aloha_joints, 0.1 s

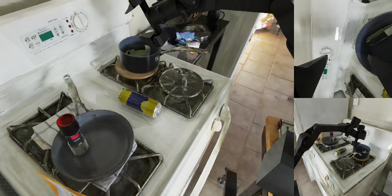R joints 0 129 121 -23 -1 80, 643 2 226, 86 1 -51, -50 -18 -85, 86. Camera 244 500 508, 40 -58 -71, -82 -58 2
[-0.001, 2.248, 2.110, -0.400, -0.009, 1.388, 1.00]

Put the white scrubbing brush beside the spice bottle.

[-0.023, 2.294, 2.202, -0.458, -0.013, 1.443, 1.00]
